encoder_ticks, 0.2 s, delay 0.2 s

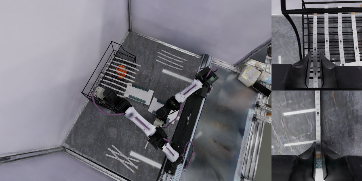R joints 61 114 67 -6 -15 -19, 194 112 21, 5 64 -77, 100 -9 -1, 9. L joints -18 133 127 -35 -13 -10, 591 153 176, 77 -1 -64, -2 -100 0, 17. Camera 305 291 1142, 12 -28 -95, -91 -42 1
2740,3350,2814,1978,1878,1834,9,1848,3556,3491,1652,1900,1931,17

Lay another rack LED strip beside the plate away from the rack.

2740,3338,2826,1955,1878,1834,24,1848,3555,3486,1656,1900,1931,0
